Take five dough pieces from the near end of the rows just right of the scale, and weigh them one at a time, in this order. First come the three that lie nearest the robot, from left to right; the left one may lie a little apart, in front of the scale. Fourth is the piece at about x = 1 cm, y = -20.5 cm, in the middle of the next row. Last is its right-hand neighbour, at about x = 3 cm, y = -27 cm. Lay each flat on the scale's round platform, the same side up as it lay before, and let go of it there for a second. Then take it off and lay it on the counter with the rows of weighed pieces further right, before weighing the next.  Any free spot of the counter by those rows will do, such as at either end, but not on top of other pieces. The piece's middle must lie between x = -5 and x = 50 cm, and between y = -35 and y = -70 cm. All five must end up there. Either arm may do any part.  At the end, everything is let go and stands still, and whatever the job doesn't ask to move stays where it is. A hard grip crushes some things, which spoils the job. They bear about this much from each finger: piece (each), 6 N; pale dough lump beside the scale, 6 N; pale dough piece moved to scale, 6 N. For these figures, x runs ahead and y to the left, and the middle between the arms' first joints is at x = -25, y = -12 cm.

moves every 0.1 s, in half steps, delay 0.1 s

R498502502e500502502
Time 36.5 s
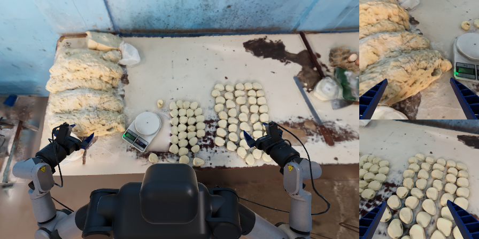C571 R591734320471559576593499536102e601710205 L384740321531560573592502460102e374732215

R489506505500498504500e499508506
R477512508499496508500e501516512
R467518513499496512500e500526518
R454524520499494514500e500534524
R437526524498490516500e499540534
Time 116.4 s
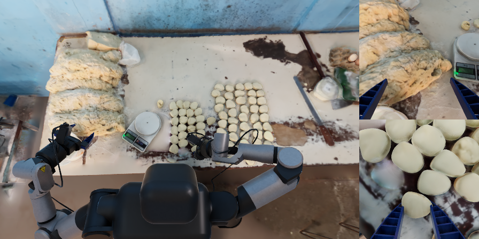C571 R525781303472594519558501581039e598683269 L384740321531560573592502460102e374732215

R500462504
R500462504
R500476504
R499490506
hold
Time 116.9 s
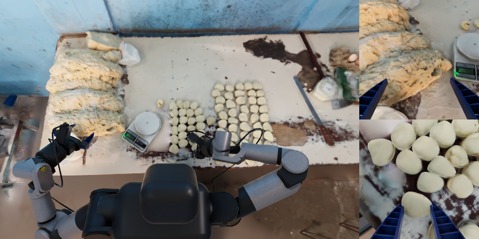C571 R525775303472594520558500581039e598680269 L384740321531560573592502460102e374732215

hold
R497498506e498500502
R490500521e491504515
R478502540500496500500e481508534
R464502557500494500500e467510551
R451502572502492500500e454512562
R438502578502492498500e439514571
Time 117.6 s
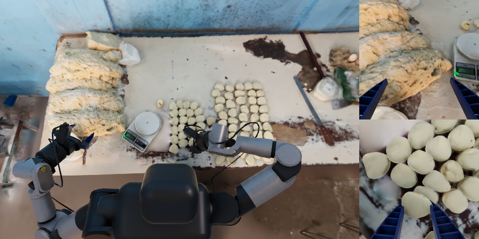C571 R518775313471594518555500584039e591681277 L384740321531560573592502460102e374732215

R424500581500492498500e425512575
R408496580500488500500e413510574
R398492577502488500500e401508569
R389490566502488498500e392506562
R380486555502488498500e385504551
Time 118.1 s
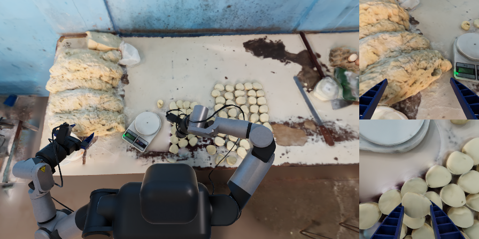C571 R497775330470594516548500588039e573684293 L384740321531560573592502460102e374732215

R379484543500488500500e386502539
R382482533500488502500e389500528
R391484522502490502500e398498516
R405488511502492500500e409500509
R421490505502492500500e423500503
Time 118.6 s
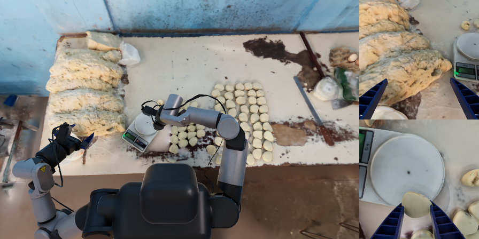C571 R466771338468594512538501593039e545685301 L384740321531560573592502460102e374732215

R442490502502494500500e444500499
R466494503e466500499
R486498501e486500499
hold
hold
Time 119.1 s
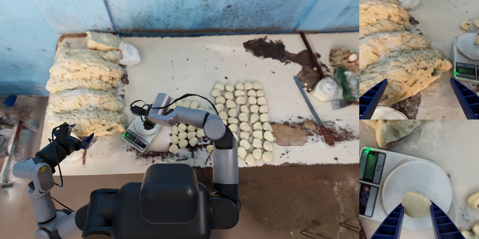C571 R458770339468594512535500594039e535685301 L384740321531560573592502460102e374732215

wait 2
R500508500
R500516500
R502516500
R502514500
R500512500
R500514500
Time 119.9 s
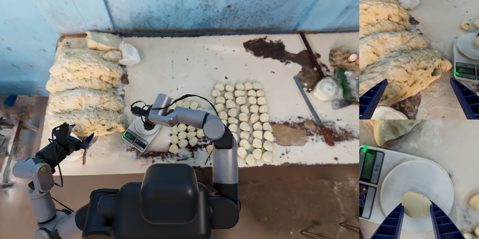C571 R458772339468594512535500594039e535686302 L384740321531560573592502460102e374732215

R502514500
R502510500
R500510500
R500510500
R500508500500500500525
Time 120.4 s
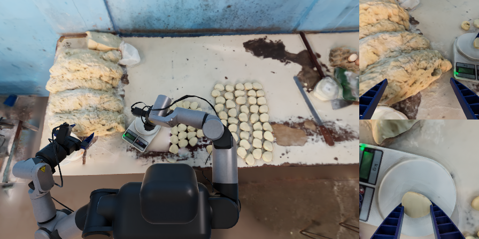C571 R458774338468594512535500594039e535687302 L384740321531560573592502460102e374732215

R502504502500500500525
R500502502500500500515
hold
hold
hold
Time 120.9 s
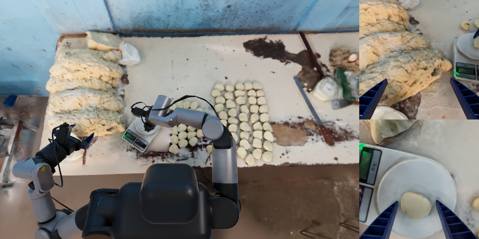C571 R458775339468594512535500594063e534688302 L384740321531560573592502460102e374732215

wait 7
R500500500500500500495
R500500500500500500495
R500500500500500500495
R500500500500500500495
R500500500500500500495
R500500500500500500495
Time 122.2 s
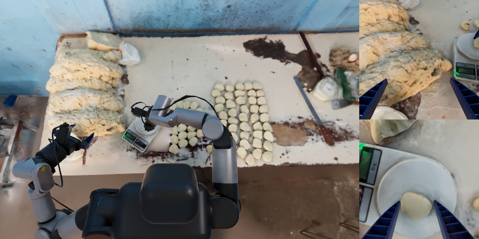C571 R458775339468594512535500594056e535688302 L384740321531560573592502460102e374732215

R500500500500500500495
R500500500500500500495
R500500500500500500495
R500500500500500500495
R500500500500500500495
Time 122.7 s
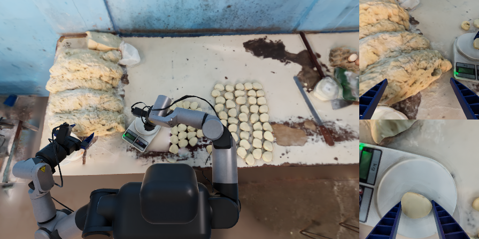C571 R458775339468594512535500594047e534688302 L384740321531560573592502460102e374732215

R502500500500500500495
R502500500500500500495
R500500500500500500495
R500500500500500500495
R500500500500500500495
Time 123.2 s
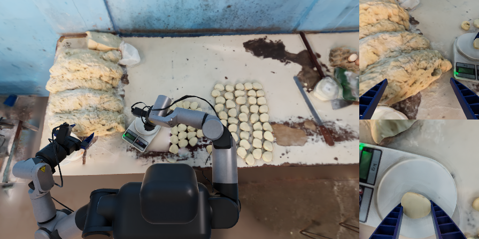C571 R458775339468594512535500594041e535688302 L384740321531560573592502460102e374732215

R500500500500500500495
R500500500500500500495
R500500500500500500508
R500490500
R500480500
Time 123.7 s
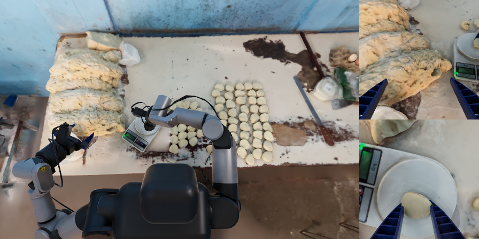C571 R458775339468594512535500594040e535687302 L384740321531560573592502460102e374732215

R500474500
R498472500
R498482500
R498490502
R498496500
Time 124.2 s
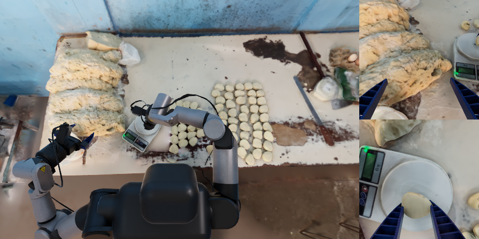C571 R458771339468594512535500594040e535685301 L384740321531560573592502460102e374732215

R498496500
R498496500
R498496500
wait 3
R508500503e506500501
R529502507498498500500e526502502
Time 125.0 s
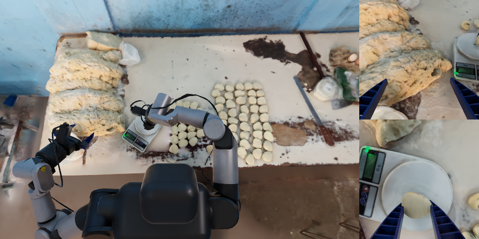C571 R458770339468594512535500594040e538685301 L384740321531560573592502460102e374732215

R561504514498494502500e554506501
R593508517498490502500e580508500
R621512516496488502500e599510491
R640514509496488502500e612512481
R657516501498488502500e624510468
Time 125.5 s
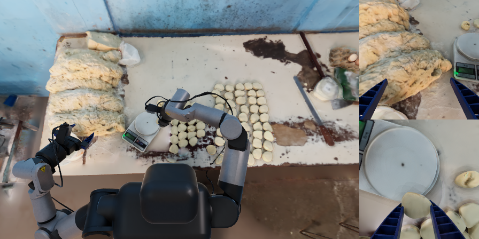C571 R483772343466594507525502597040e556686299 L384740321531560573592502460102e374732215

R666518488498486502500e627508454
R671520474500486502500e624506440
R668518462500486500500e617500429
R658514449500486500500e602496423
R640510443502486498500e586490420
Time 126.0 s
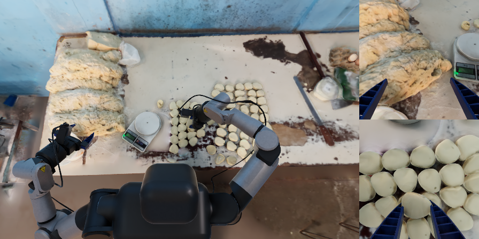C571 R521775337464593503511501599040e583687287 L384740321531560573592502460102e374732215

R624508442502488498500e570486424
R597504447500490498500e552486435
R574502459500494498500e535490451
R541500472500496498500e519494470
R515500487e507498489
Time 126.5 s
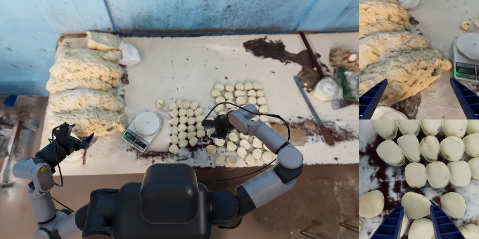C571 R547776325466594501502500600040e597684271 L384740321531560573592502460102e374732215

hold
hold
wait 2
R500512498
R500522498
R500528500
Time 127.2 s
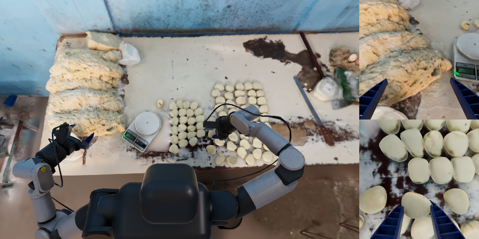C571 R547777324466594501501500600040e598684270 L384740321531560573592502460102e374732215

R502528500
R500528500
R500528500
R500522498
R502518500
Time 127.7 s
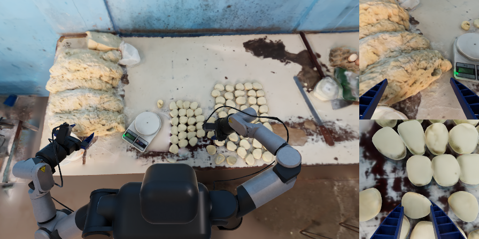C571 R547783324466594501501500600040e598687271 L384740321531560573592502460102e374732215

R502510500500500500518
R502506500500500500518
R500502500500500500510
hold
hold
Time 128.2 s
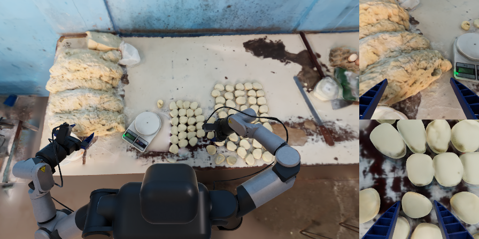C571 R547785324466594500501500600056e598687271 L384740321531560573592502460102e374732215

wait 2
R500484502
R500466502
R500454502500500500540
R500452502500500500540
R500452502502500500532
R500452502502500500513
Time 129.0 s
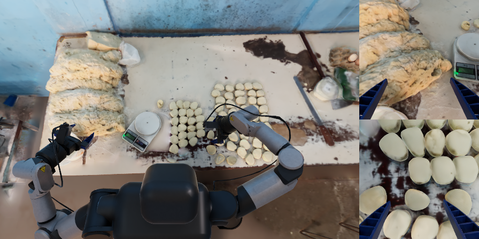C571 R547776324466594500501500600093e598684270 L384740321531560573592502460102e374732215

R500452500500500500505
R498452502
R498470502
R500488502
hold
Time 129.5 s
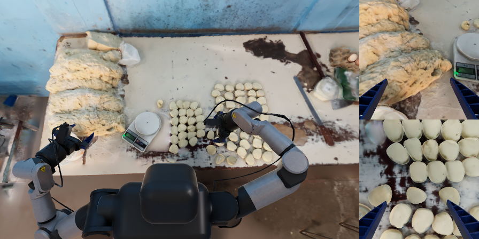C571 R547767324466594500501500600102e598681268 L384740321531560573592502460102e374732215

hold
hold
hold
hold
hold
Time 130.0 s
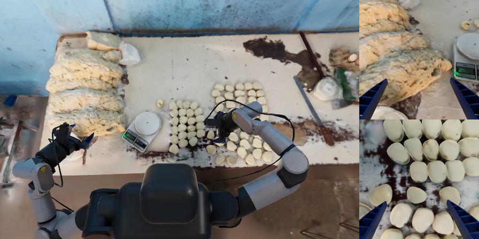C571 R547767324466594500501500600102e599681268 L384740321531560573592502460102e374732215

hold
hold
hold
hold
hold
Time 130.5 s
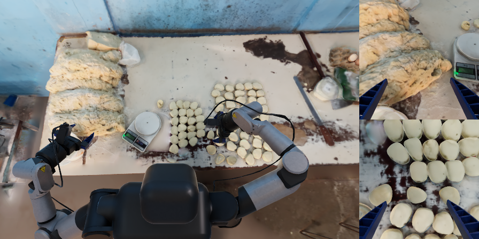C571 R547767324466594500501500600102e599681268 L384740321531560573592502460102e374732215

hold
hold
hold
hold
hold
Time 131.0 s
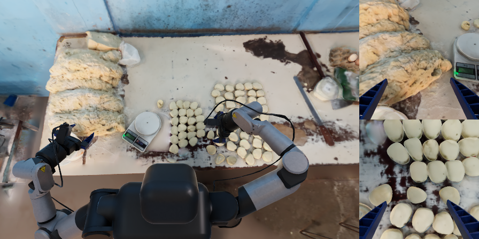C571 R547767324466594500501500600102e599681268 L384740321531560573592502460102e374732215

done
